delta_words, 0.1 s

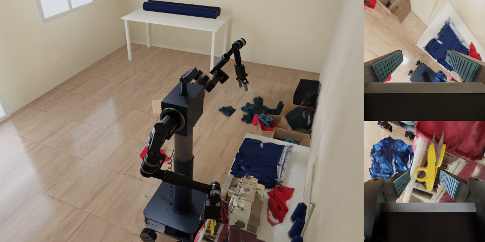R 172 1555 1119, -2 100 0, 100 2 -6, 64. L 484 1124 2051, 27 96 -10, 27 -18 -95, 84. Camera 1574, 0 57 82, 100 0 0

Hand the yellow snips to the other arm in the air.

R down 7 open 1 L right 0 tipaway 0
